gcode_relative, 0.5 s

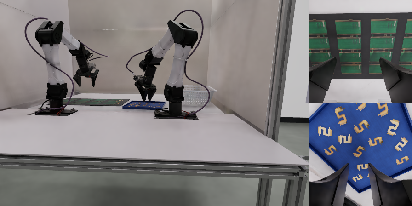R 186 -137 48, 24 32 -92, 76 -64 -3, 39. L 334 290 118, 52 -1 -86, -2 -100 0, 94. Camera -890 -273 226, 98 8 -18, 8 -100 0

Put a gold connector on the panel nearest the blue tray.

T1 G91 G1 X-8.1 Y-8.9 Z-8.1 A0.2 B0.2 C2.5 S38.7
T2 G91 G1 X0.0 Y0.0 Z0.0 A0.0 B0.0 C0.0 S94.6
